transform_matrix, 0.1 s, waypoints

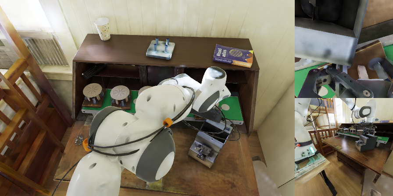R 534 -493 103, 12 -7 -99, 50 87 -1, 87. Camera -18 -202 947, 64 -1 -77, -6 -100 -4
matrix: -0.859 0.498 0.116 0.534 0.493 0.867 -0.073 -0.493 -0.137 -0.006 -0.991 0.103; gripper: 0.087

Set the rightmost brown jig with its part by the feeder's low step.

matrix: -0.859 0.494 0.132 0.536 0.488 0.869 -0.078 -0.495 -0.154 -0.003 -0.988 0.102; gripper: 0.088
